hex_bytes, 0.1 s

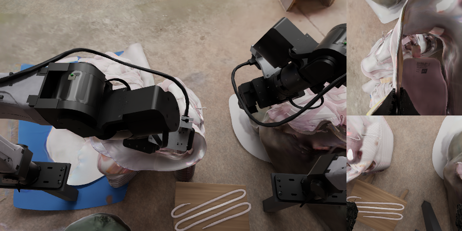R 210 531 322, -15 95 26, 93 5 36, 93. L -22 489 232, 40 84 37, -20 47 -86, 5. Camera 1085, 0 89 46, 100 0 0

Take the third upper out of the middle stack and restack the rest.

7EC83C7E479D80A7C00027EC81882A7BA78F79FFF3
